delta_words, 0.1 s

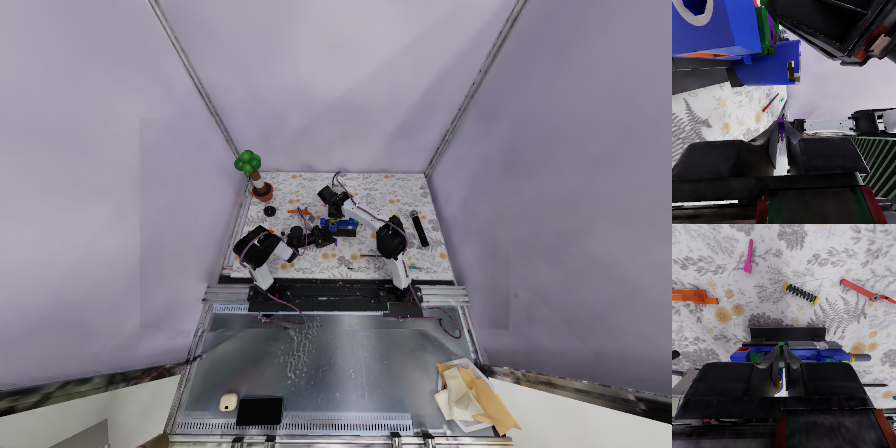R 2 860 547, 2 84 54, 100 0 -3, 9. L -12 875 418, 91 17 39, 20 -98 -5, 9. Camera 972, 0 87 50, 100 0 0

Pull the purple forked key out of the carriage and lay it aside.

R left 11 tipleft 1 close 9 L tipaway 0 close 9
